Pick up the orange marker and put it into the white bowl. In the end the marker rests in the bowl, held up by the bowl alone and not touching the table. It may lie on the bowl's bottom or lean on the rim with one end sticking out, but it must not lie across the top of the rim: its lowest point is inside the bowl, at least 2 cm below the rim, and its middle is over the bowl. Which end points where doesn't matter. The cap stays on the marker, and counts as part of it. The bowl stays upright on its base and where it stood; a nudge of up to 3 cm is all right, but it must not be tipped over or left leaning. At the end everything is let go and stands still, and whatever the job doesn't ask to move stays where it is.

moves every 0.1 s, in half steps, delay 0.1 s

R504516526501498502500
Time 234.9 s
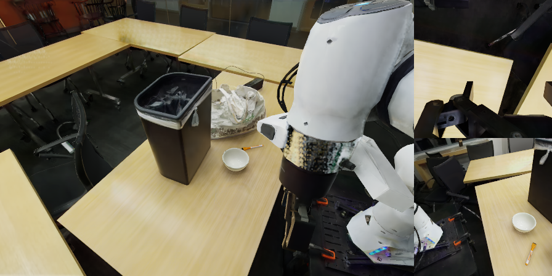C545 R541602287500598480471480406084e662536313

R508534549502496506500
R509534553502496506500
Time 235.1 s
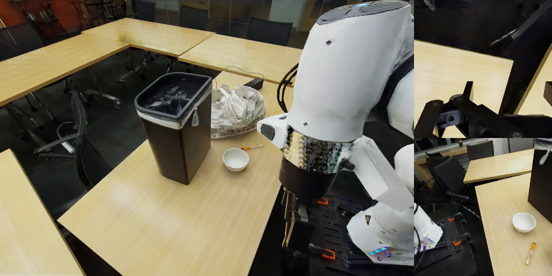C545 R541604288500598480472480406084e662536313

R512540569502494509500
R515542579505492512500
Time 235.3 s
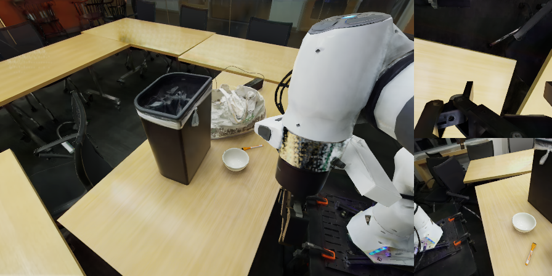C545 R542607292500598479473480406084e662536314

R519546589506492513500
R518536574506494510500
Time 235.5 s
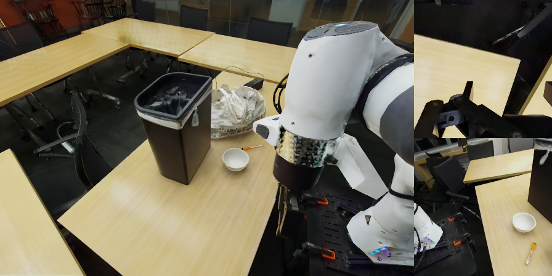C545 R542611298498598480475480405084e664536314

R520536575505494512500
R519538578505492512500
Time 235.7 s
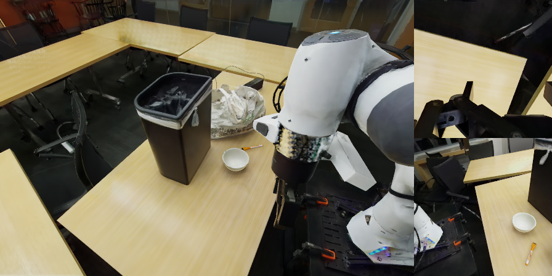C545 R543614302497598481476480405084e665537314

R520544588506492513500
R518536574506494510500
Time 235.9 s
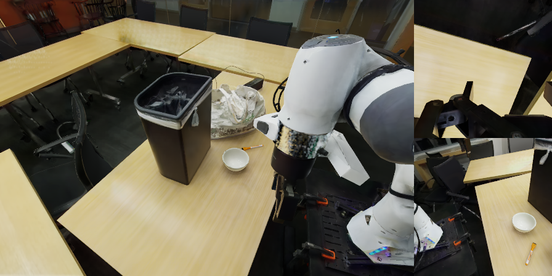C545 R544617308495598481479480404084e667537314

R518536577506492510500
R519538578508492512500
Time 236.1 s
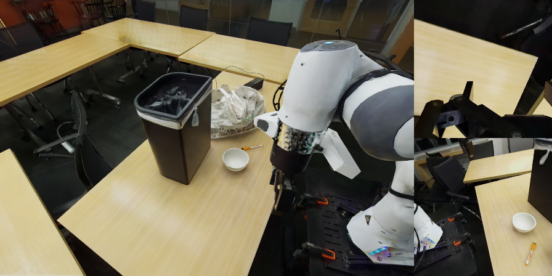C545 R545620312493598482480481404084e668537315

R519542587506492513500
R517534572505494512500
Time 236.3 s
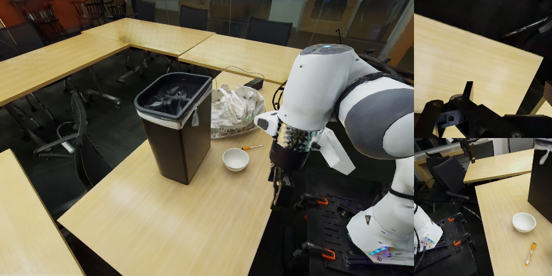C545 R545623318491598483482481403084e669537315

R520536575505492512500
R518536579506492510500
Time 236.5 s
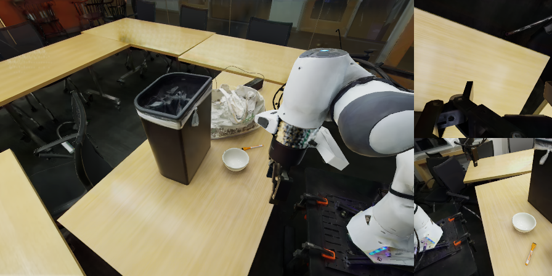C545 R546626322490598483484481403084e670537315

R520542588508490512500
R517532572506492510500
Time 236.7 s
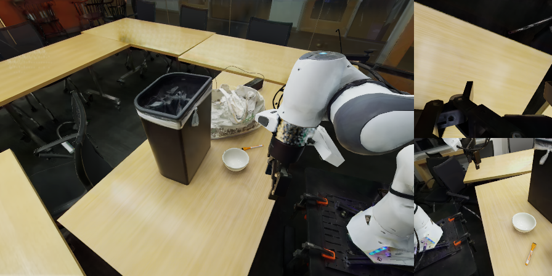C545 R547629328488598484486482403084e670538316

R518534574506492510500
R518536577506492510500
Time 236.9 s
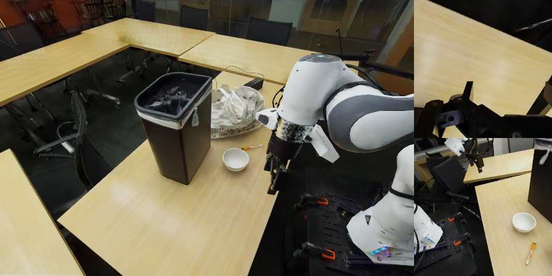C545 R548632333487598484488482402084e670538316

R519540587506492510500
R517534572505494509500
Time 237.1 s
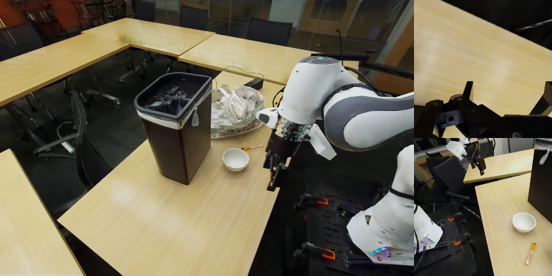C545 R548634336485598485489483402084e670538316

R515536576505492509500
R512540579506492510500
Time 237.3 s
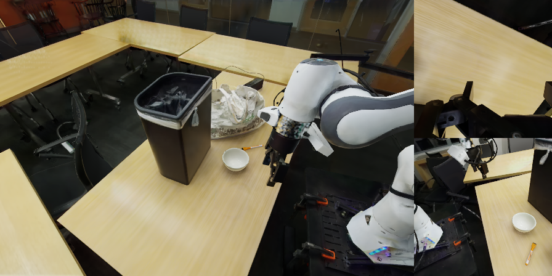C545 R550638342483597485491483402084e670538317

R513546589506490510500
R511540575507492508500
